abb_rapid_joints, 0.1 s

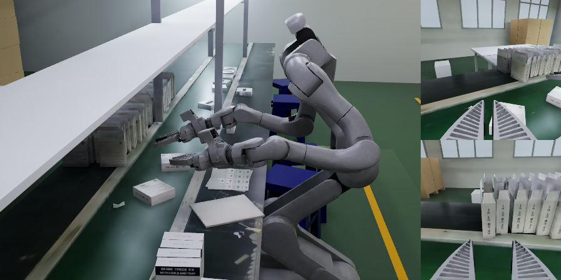R joints -72 -2 0 -130 1 -39 4, 585 -211 109, 93 7 -37, 8 -100 -1, 61. L joints 101 15 -29 -150 -23 28 -31, 425 221 206, 85 -42 -30, -44 -90 0, 12. Base. Camera 125 1742 848, 11 -93 -34, -99 -11 0
T_ROB_R: MoveAbsJ [-72.2,-2.2,0.3,-129.6,1.2,-38.6,3.6], vmax, fine, tool0;
T_ROB_R: g_MoveTo 61.3;
T_ROB_L: MoveAbsJ [100.9,14.5,-29.4,-149.5,-23.0,28.3,-30.8], vmax, fine, tool0;
T_ROB_L: g_MoveTo 11.8;
Set_base [0.0,0.0,0.0];

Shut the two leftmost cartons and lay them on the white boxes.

T_ROB_R: MoveAbsJ [-65.9,-2.2,-0.3,-121.6,1.2,-36.2,3.6], vmax, fine, tool0;
T_ROB_R: g_MoveTo 51.2;
T_ROB_L: MoveAbsJ [98.0,17.0,-29.9,-147.2,-24.0,28.7,-33.0], vmax, fine, tool0;
T_ROB_L: g_MoveTo 0.0;
Set_base [0.1,0.0,0.0];
